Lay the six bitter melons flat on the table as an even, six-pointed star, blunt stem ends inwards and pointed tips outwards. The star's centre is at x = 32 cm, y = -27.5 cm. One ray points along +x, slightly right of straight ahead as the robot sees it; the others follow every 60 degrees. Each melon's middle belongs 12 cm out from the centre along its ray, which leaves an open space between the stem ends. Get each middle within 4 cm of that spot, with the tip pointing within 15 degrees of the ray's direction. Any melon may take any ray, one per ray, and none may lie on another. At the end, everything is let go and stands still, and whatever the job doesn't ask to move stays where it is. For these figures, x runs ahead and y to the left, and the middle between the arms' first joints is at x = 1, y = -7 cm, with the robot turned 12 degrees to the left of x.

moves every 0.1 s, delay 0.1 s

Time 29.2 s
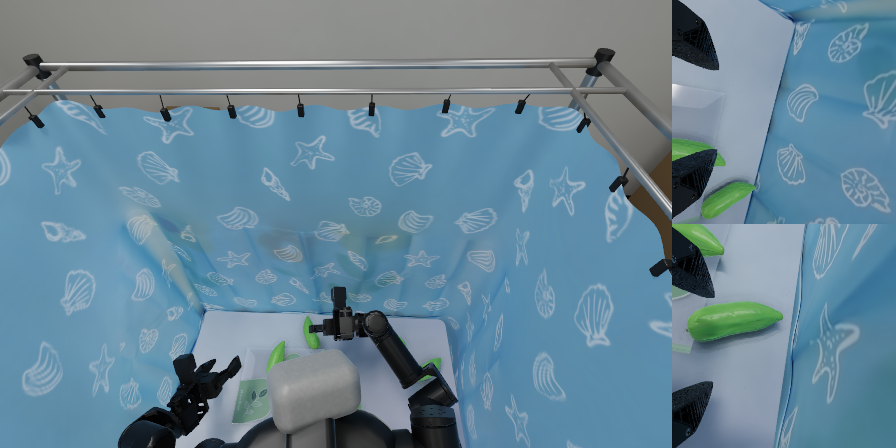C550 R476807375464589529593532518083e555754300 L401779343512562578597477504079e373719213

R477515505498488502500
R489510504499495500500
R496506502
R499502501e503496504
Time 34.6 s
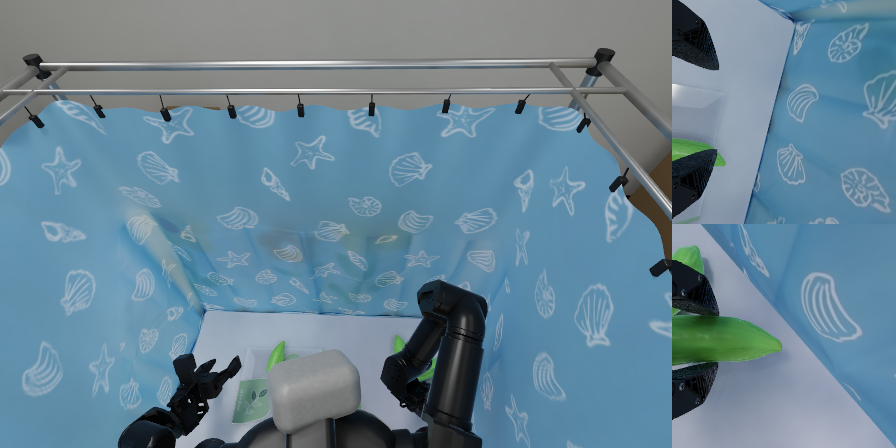C550 R570813309546589503439535429047e567678333 L401779343512562578597477504079e373719213

R501530497e517538497
R498523498
R498515499
R499507500e507509497
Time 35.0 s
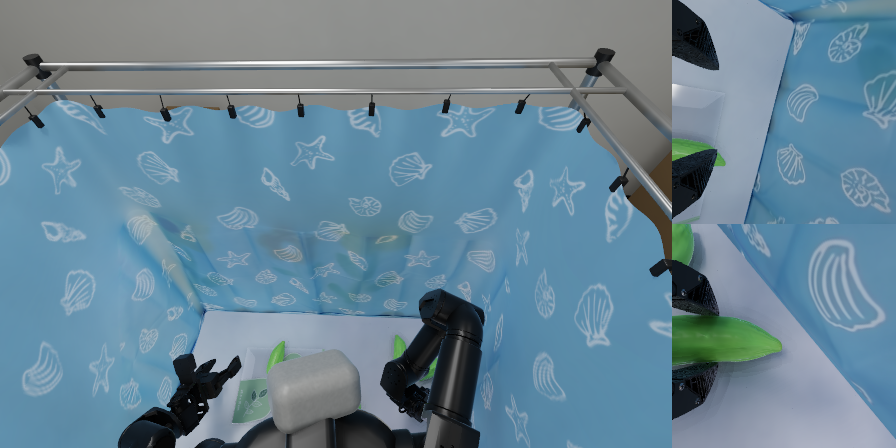C550 R571823308547588503441534427047e569690333 L401779343512562578597477504079e373719213

R499502501e508505497
hold
hold
hold
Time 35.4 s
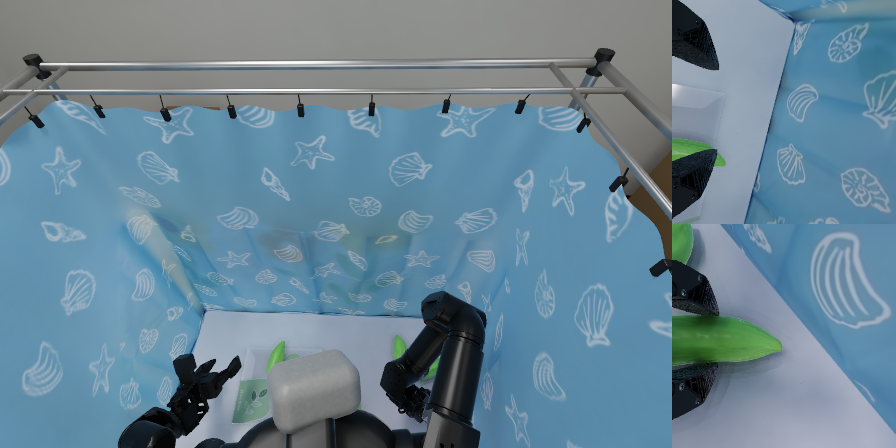C550 R571824308547588503441534427047e571692332 L401779343512562578597477504079e373719213

hold
R500500500500500500526
R500500500500500500526
R496490499500500500522
R492480497500500500509e515491493
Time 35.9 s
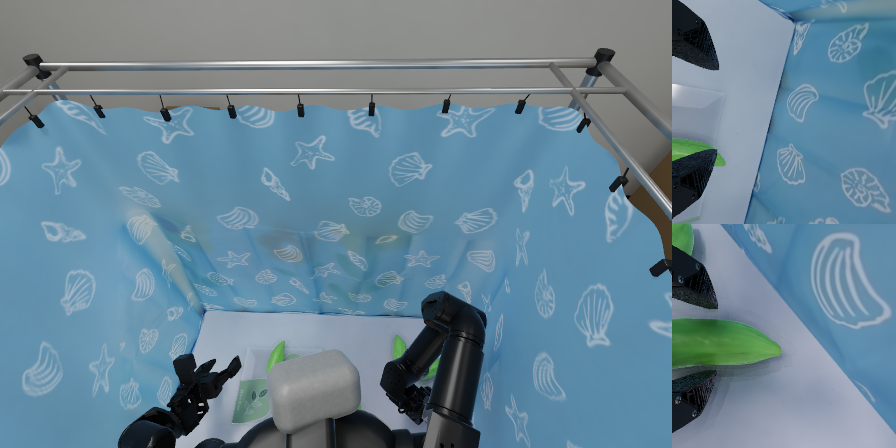C550 R571823308547588503441534427066e571691332 L401779343512562578597477504079e373719213

R484467497e518482491
R478460496501501502500
R468464503503503505513
R462471507504506507512
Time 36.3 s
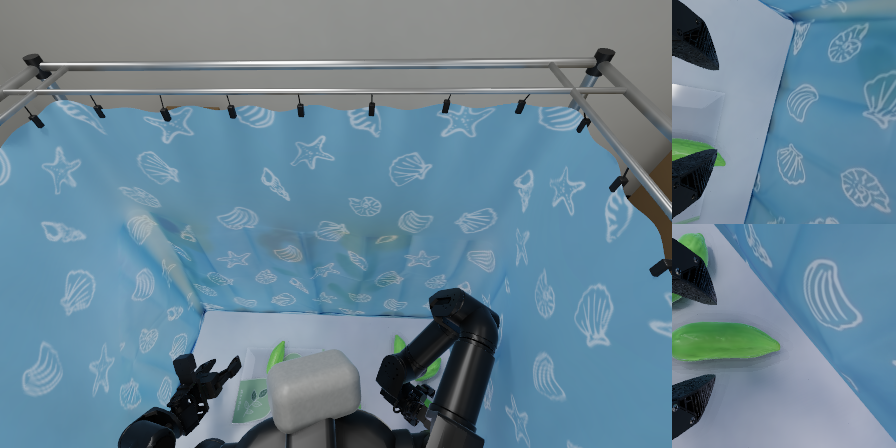C550 R565810306547588503440534428072e576685330 L401779343512562578597477504079e373719213

R451485516506510511510
R443495521508512514500
R436499525508514516500
R432499524506515517500
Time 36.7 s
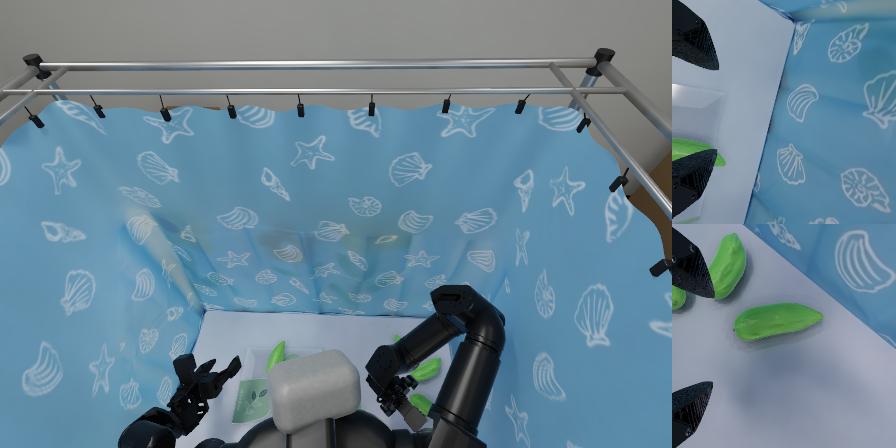C550 R545805313533594505425529441083e577681329 L401779343512562578597477504079e373719213

R431499526506516517500e502517501
R432500525505517517500e501522501
R432500523503517518500
R431500524503517518500
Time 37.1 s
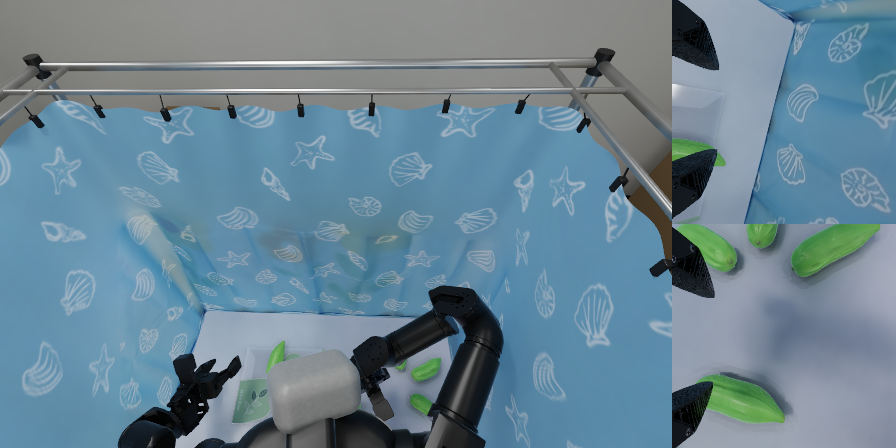C550 R517805323511599508408513463083e576687330 L401779343512562578597477504079e373719213

R431500524502517517500
R431500522501516517500
R432499523500516518500e487533503
R432500523499516518500e486536501
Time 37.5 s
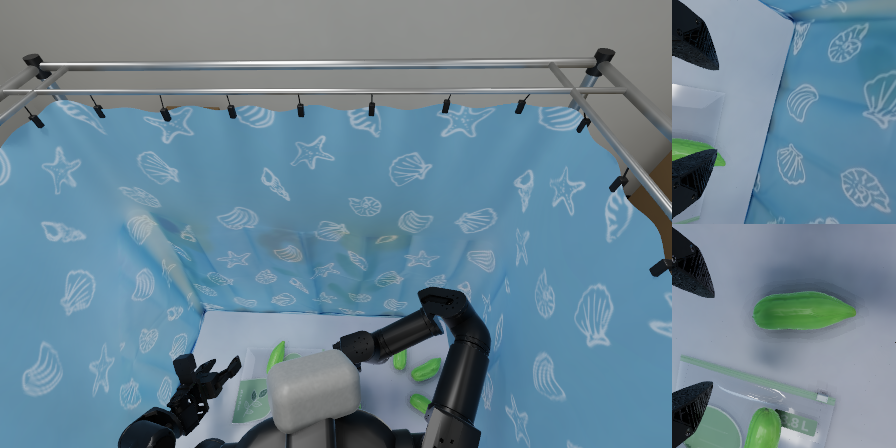C550 R489804334488599511402490486083e571696332 L401779343512562578597477504079e373719213

R431500523497517518500
R431500522497516518500
R434501523497515517500
R437503521495514516500
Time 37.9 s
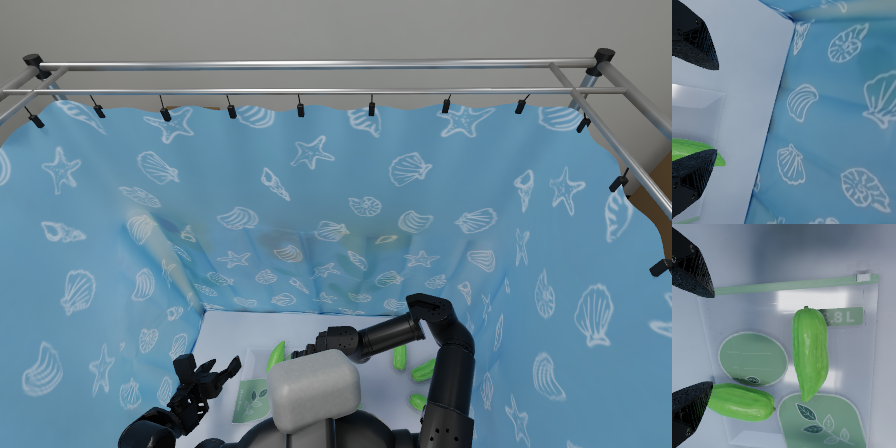C550 R462804344466593514407465509083e563709333 L401779343512562578597477504079e373719213

R446509518496511513500e474535494
R456516516497508510500e475534492
R472517507497504506500
R485512504499502502500
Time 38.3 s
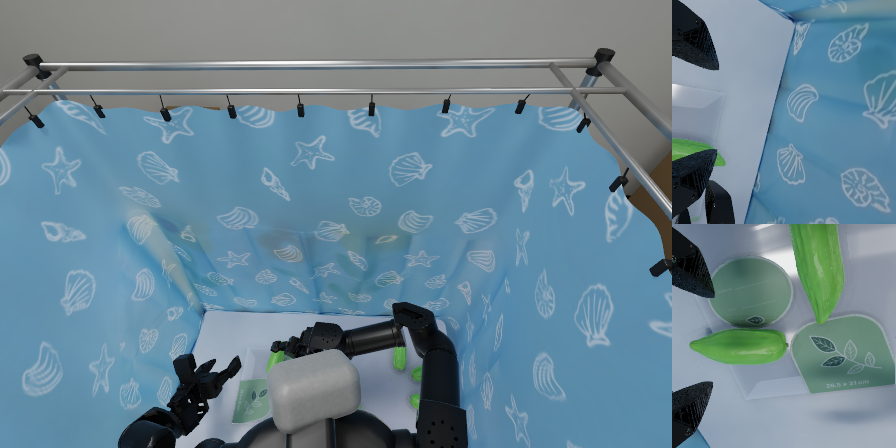C550 R442808351453587515416451523083e553720331 L401779343512562578597477504079e373719213

R494505501
R497502499
hold
hold
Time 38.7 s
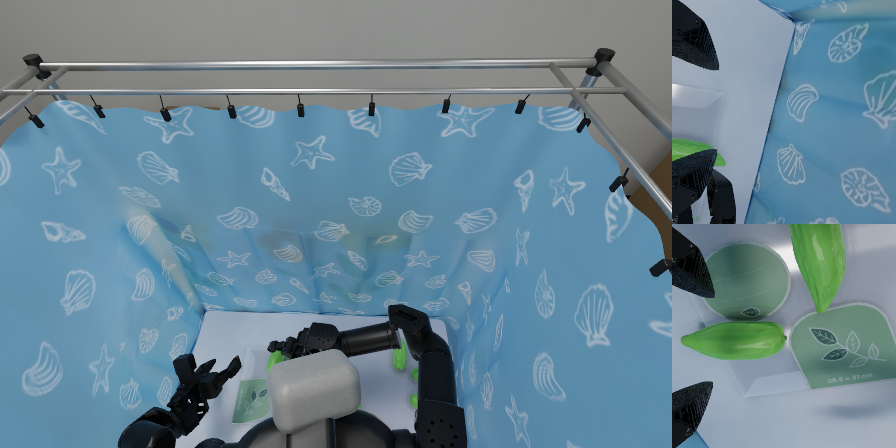C550 R439810351452587515417450524083e550723331 L401779343512562578597477504079e373719213

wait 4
R495508501
R491516502499501500500
R486525501499500500492
R484530502499500500492
R488525501499500500488e484518491
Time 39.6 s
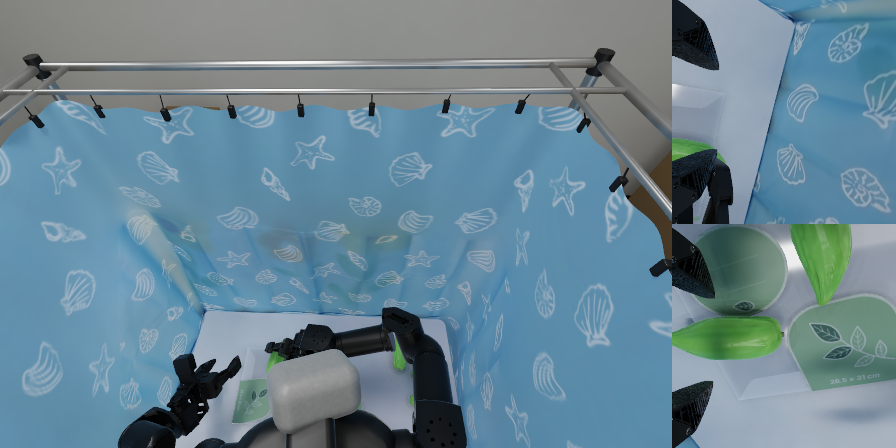C550 R435817352452586515417450525080e545726329 L401779343512562578597477504079e373719213

R493516501500500500491e491515491
R497506501499501500460
R498500499499500500460
R499498500500500500462
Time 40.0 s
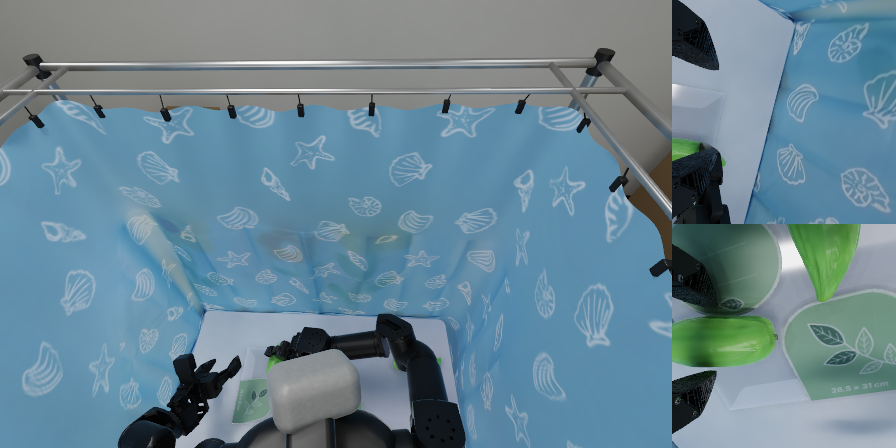C550 R432823353452587514417450525056e540730327 L401779343512562578597477504079e373719213

R499498500500500500476
R499499500500500500476
R499499500500500500476
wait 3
R500489500
R500479500
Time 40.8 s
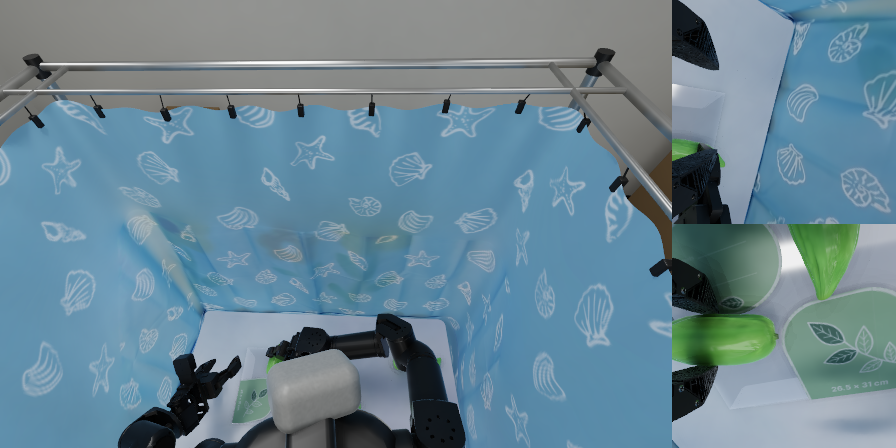C550 R432822352452587514417450526049e541730327 L401779343512562578597477504079e373719213

R501465502500499501490
R503457502500497500490
R516462502501489498490
R527470500501482496490e526478508
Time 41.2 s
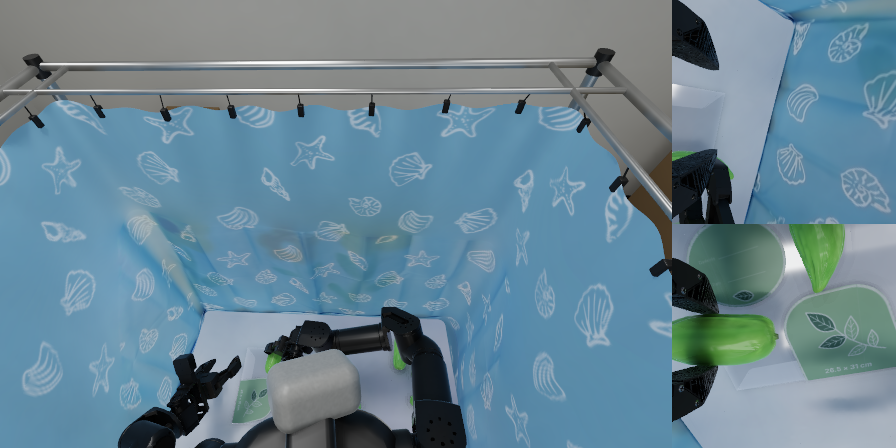C550 R433810351452587511416451522049e545724330 L401779343512562578597477504079e373719213

R550486503502474494490e531476506
R559494501501467495490
R572501505501467496490
R575501505500467498490
